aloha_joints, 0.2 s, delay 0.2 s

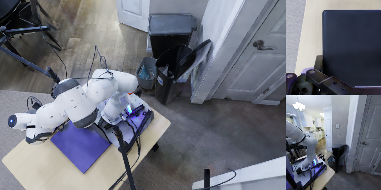R joints 26 -43 127 -126 31 131 -57, -390 259 35, 34 3 -94, 15 -99 3, 88. Camera -347 -490 1360, 34 28 -90, 64 -77 0
[0.459, -0.754, 2.209, -2.198, 0.541, 2.291, -1.000, 1.00]

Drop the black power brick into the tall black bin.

[0.451, -0.791, 2.223, -2.182, 0.555, 2.316, -1.001, 1.00]
